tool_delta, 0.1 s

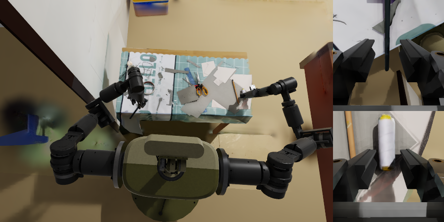R 515 1236 481, -3 96 26, 99 0 10, 32. L -162 1195 408, -8 99 -12, 84 0 -54, 32. Camera 1257, 1 96 30, 100 -1 0

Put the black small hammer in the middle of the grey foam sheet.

R502500491500500500503 L501500507500500500499
